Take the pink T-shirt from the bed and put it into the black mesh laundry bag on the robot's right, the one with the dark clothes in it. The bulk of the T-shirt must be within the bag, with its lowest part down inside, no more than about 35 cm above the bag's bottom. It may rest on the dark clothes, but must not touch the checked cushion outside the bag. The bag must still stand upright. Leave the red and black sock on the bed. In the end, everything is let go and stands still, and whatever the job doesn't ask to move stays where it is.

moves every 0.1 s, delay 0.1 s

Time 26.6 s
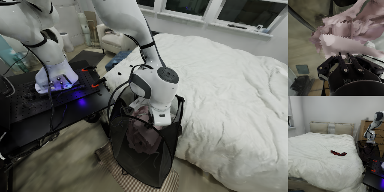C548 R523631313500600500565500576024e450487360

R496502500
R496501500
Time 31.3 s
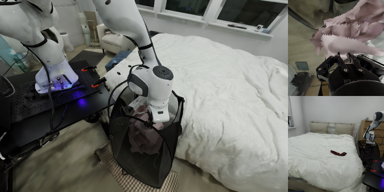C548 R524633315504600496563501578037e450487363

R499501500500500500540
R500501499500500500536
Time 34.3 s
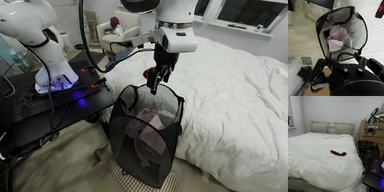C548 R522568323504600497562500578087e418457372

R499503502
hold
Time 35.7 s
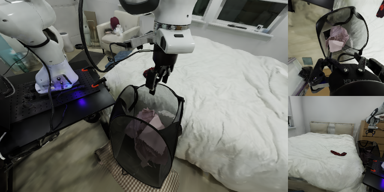C548 R521569323504600496563501578087e418457372

hold
hold
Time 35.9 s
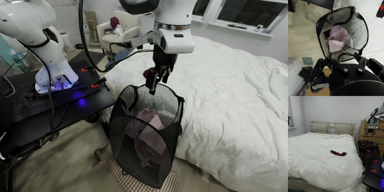C548 R521569323504600496563501578087e418457372

hold
hold
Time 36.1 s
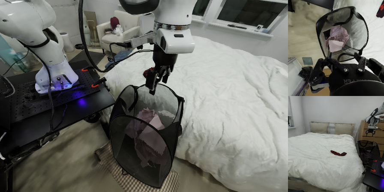C548 R521569323504600496563501578087e418457372

hold
hold
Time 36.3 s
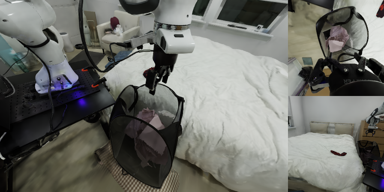C548 R521569323504600496563501578087e418457372

done
